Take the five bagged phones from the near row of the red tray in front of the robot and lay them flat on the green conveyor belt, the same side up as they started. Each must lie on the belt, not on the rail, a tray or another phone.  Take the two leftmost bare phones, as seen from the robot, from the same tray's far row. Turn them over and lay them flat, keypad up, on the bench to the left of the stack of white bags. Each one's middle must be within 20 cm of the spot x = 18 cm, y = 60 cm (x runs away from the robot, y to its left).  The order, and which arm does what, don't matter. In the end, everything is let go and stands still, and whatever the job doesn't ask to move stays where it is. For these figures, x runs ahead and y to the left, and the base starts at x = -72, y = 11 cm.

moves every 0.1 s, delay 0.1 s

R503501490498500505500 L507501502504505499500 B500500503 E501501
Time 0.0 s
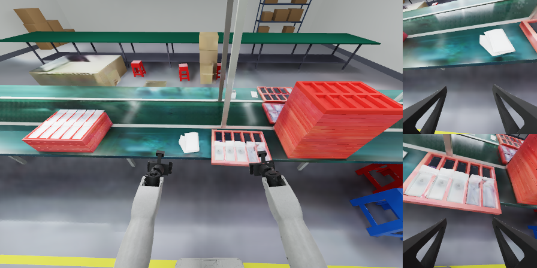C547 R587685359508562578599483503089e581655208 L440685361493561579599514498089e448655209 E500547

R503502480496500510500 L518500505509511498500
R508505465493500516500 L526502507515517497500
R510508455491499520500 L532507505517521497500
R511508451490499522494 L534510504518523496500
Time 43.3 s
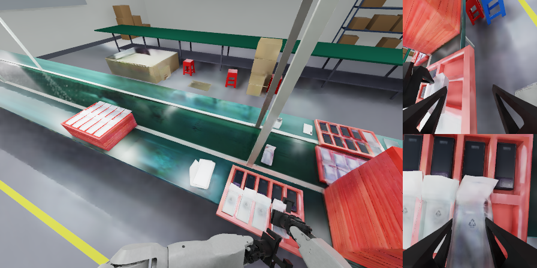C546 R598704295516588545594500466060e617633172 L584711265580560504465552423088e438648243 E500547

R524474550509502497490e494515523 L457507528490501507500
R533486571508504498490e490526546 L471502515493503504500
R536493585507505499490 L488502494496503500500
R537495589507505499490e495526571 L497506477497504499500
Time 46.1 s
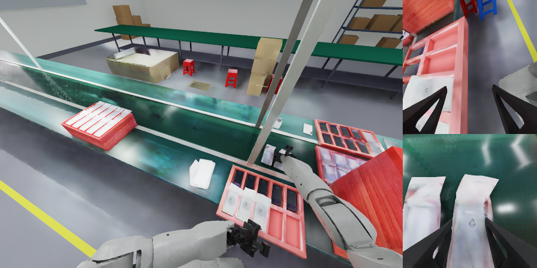C546 R648720392533577554586499449060e602629270 L569716273575567498461541418088e429645245 E500547

R500491511503499499519
R498493509
R499495507
R499495507
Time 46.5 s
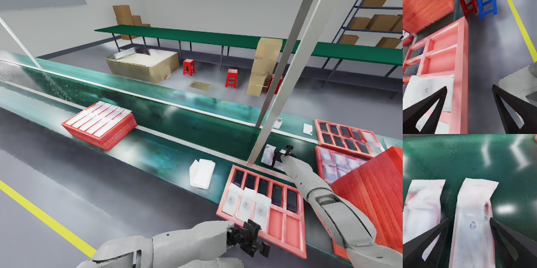C546 R649719394533576555586499449079e602628271 L569716273575567498461541418088e429645245 E500547

R499495507
R499496506
R500498504
hold
hold
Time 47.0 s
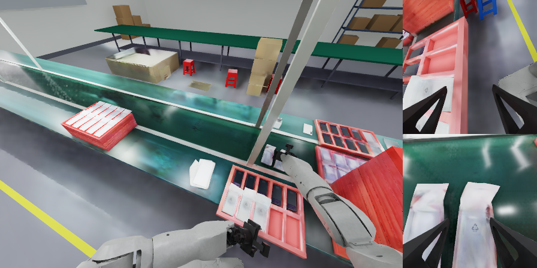C546 R649717395533576556586500450079e602628271 L569716273575567498461541418088e429645245 E500547

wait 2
R498490496501500500500
R497486494502500499500
R494479488503499499500
R502489484
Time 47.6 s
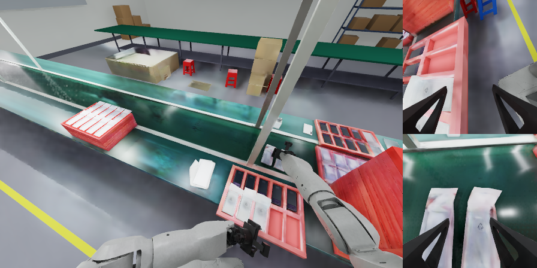C546 R645711395534573559587500450079e604631265 L569716273575567498461541418088e429645245 E500547

R498487480501500499500
R496489482
R486479481502498499500
R491488482
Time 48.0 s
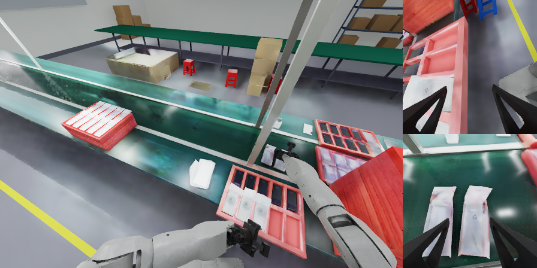C546 R643705389535572560587500450079e609636253 L569716273575567498461541418088e429645245 E500547

R483492473499498501500
R485499469497498501500
R475494463497496501500
R480497467497497501500
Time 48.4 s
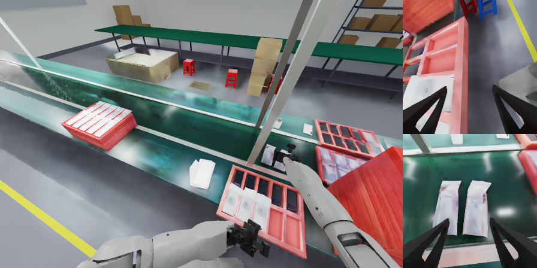C546 R636700380533573560588499453079e611640241 L569716273575567498461541418088e429645245 E500547

R468497456496495502500
R460496444494495502500
R450491434494493503500e497512436
R444496426493493503500e495510432
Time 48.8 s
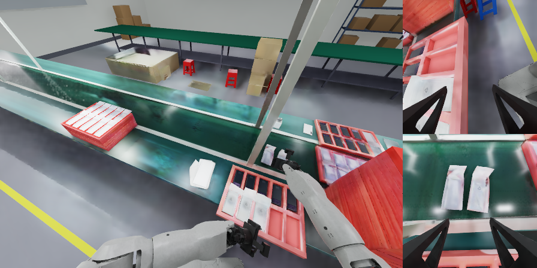C546 R626697367528576559590500457079e612642227 L569716273575567498461541418088e429645245 E500547

R441498421493492503500e496507430
R436497418492491504500e496503430
R437499417491494504500e490503433
R439502417491496504500e482503435
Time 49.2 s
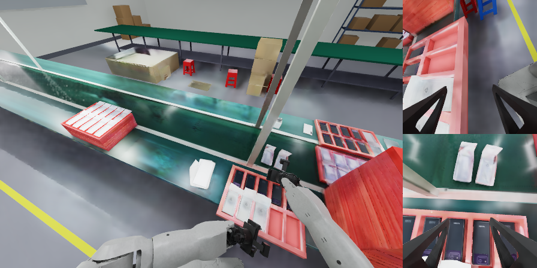C546 R606695341521582554594499465079e610645205 L569716273575567498461541418088e429645245 E500547

R441508420490498505500e476503440
R444513424489499505500e472502445
R457520441491499504500
R470524458494500503500
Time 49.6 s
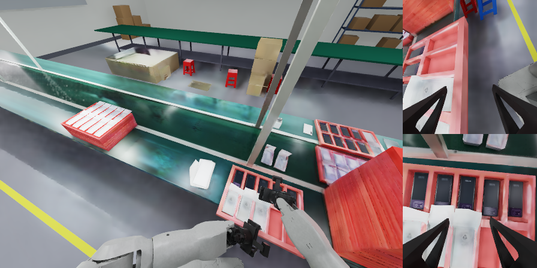C546 R588698317517588545594499466079e604645188 L569716273575567498461541418088e429645245 E500547

R483526474496500502500
R492527481497501501500
R498519489
R501508495
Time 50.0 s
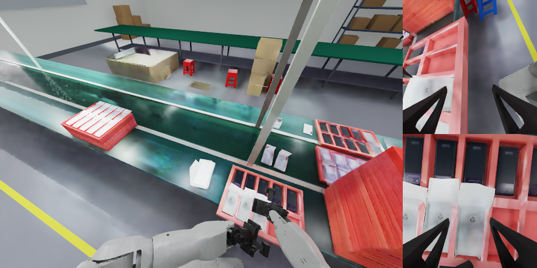C546 R581708306514591539594500466079e600645181 L569716273575567498461541418088e429645245 E500547

R501502499
hold
hold
R500506499499499500500 L499506498501499500500
R501512499498498500500 L498511495
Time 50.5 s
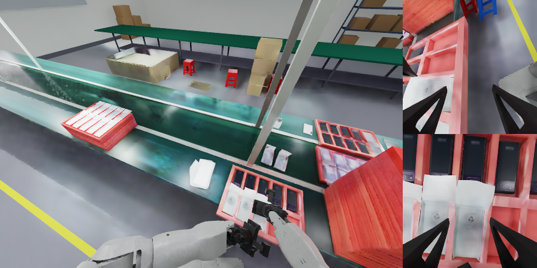C546 R581709306514591539594500467079e600645181 L569716273575566499462541418088e429646245 E500547

R500515498 L497512490
R502514498 L496512487
R501512497 L497509492
R498513495 L498508496
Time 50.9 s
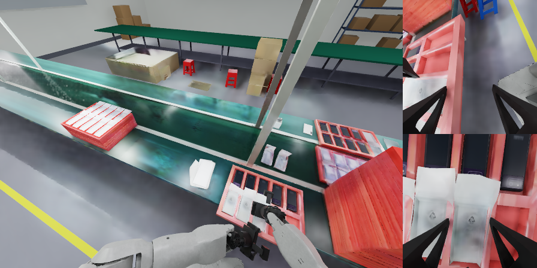C546 R581713305513592538595500468079e600645181 L569718270575566500463542417089e429646243 E500547

R498511495 L500508500
R499509496 L500510504
R500508497 L501509506
R500508497 L502506508
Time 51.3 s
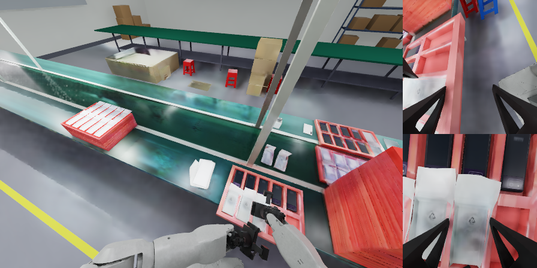C546 R581714305514591539595500468079e601644181 L569720271575566500463543418089e430646243 E500547

R500508496 L502502511
R500508496 L501500514
R500508497 L500499514502500501500
R500509497 L500499515503500500500
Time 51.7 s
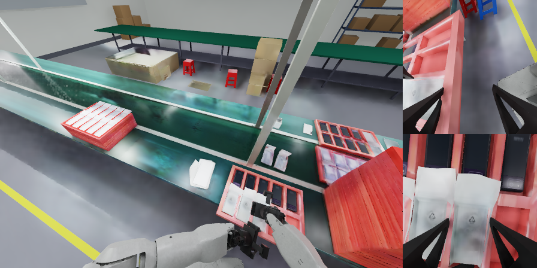C546 R581714305514591539595500468079e601644181 L570722271575566498461541417089e432647244 E500547

R500508497 L500499514503499499500
R500508497e495502498 L499499512
R500508496e495502498 L499499511
R500508496 L499499511
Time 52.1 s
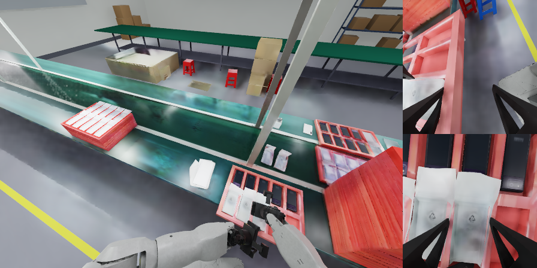C546 R580714305513591539595500469079e600644181 L570722272575566498461541418089e432647244 E500547

R500509496 L499499511
R500508497 L499499511
R500508497 L499499510
R500508496 L500499509
R500508496 L500499508
R500509496 L500499508
R500509496 L499497510504499499500
R500508496 L500494512507499498500
R500508496 L501490513509499496500
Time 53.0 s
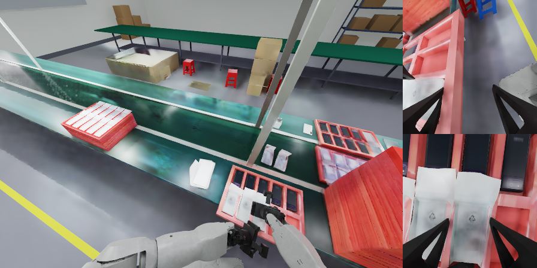C546 R580714305513591539595500468079e600645181 L570722272575566499461543419089e432646244 E500547

R500509496 L502487513510499495500
R500509496 L503485513510499494500
R500508496 L502486513510498495500
R500509496 L501487513509498496500
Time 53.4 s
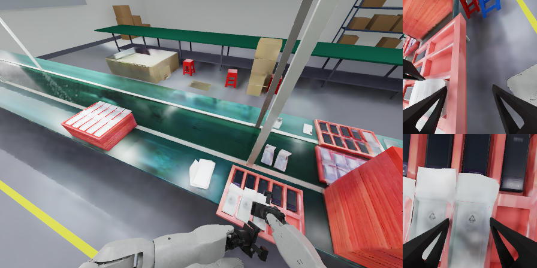C546 R580713305513591540595500468079e600645181 L570719273579562505462554425089e429646244 E500547

R500509496 L501487513508498496500
R500508496 L501490512505498497500
R500508496 L501492510504498498500
R500508496 L500495509502498499500
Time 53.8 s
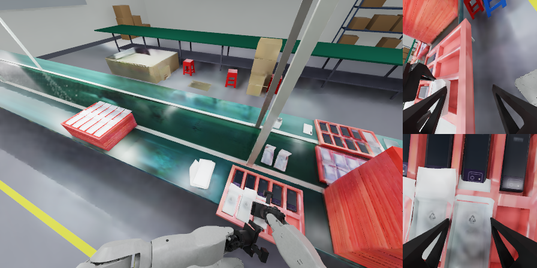C546 R580714305513591540595500468079e600645181 L571715274581557510465561429088e428646244 E500547

R500509496 L500496509
R501507496 L499498508
R502505496 L499498508
R502504495499500500460 L500498508
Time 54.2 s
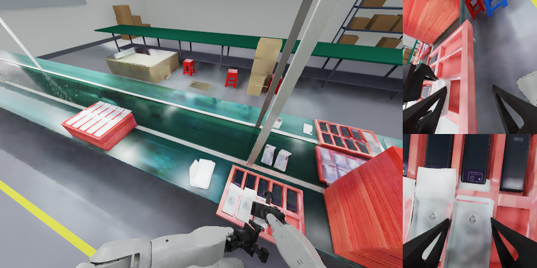C546 R580713305513591540595500468079e600645181 L571714274582557511466562429088e427646243 E500547

R502503496499500500460 L500499508
R503502495499501499460 L499499504
R501501495499500500460 L498499500
R501502495498500499460 L498499500
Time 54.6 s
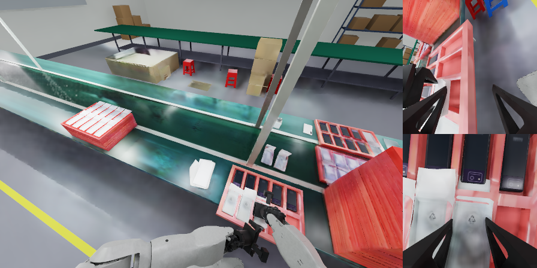C546 R581713305513591540595500468061e600644180 L571714275582557511466562429088e427646243 E500547

R501503495498500499460
R500503496 L498502501
R499503497 L498502500
R499503497 L498502500
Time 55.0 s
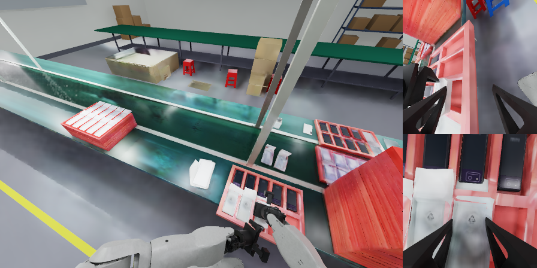C546 R581713305514591540595499467061e600644180 L571713275582556512467563430088e427645243 E500547

R499502497 L499502500
R499502497 L499502500
R499502497 L499502500
R500503497 L499502500
R500503498
R499486498503500499490 L492499495495498502500
R499469498507500498490 L484497491491496503500
R508458506510501497490 L471496500488488502500
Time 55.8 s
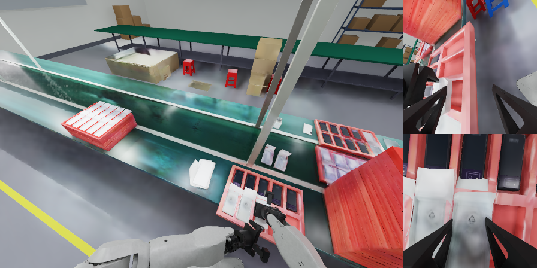C546 R581711304515590541595499467061e600644179 L571711274582556511468561427088e425645242 E500547

R516457515511501497490 L461501508487481502500
R538473532508503496490e503504511 L452504515487476502500
R557489545506506496490e503509527 L454500510487477499500
R563496556505508497490 L463494496485480496500
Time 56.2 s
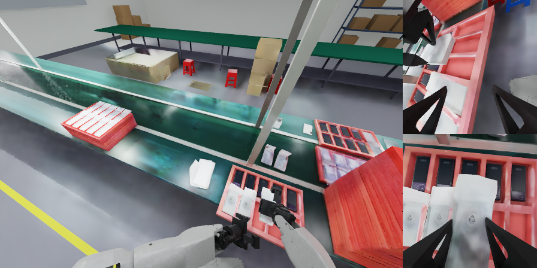C546 R589700309519586548594499466061e602643178 L555707285576559527492549413088e416644234 E500547

R558494561506507498490 L466495491484480496500
R560493561506506498490 L466494494484480496500
R565493560506507498490 L465493497484479496500
R566493559506507497490 L464494498485479496496
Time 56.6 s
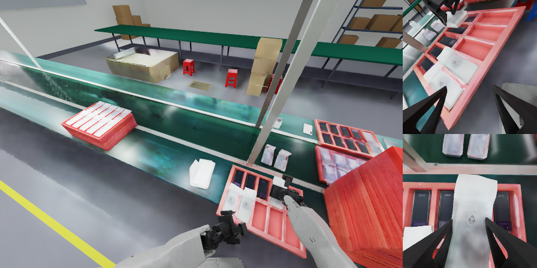C546 R611701328524583549591498458061e605645193 L540703289569562539523532408088e409643222 E500547

R564492559506507497490 L467494496485480496500
R563491560506507498490 L468496495485480496495e498500458
R565490560506508498490 L469496497485479496500e502501457
R566489561506508497490 L468496498485478495500
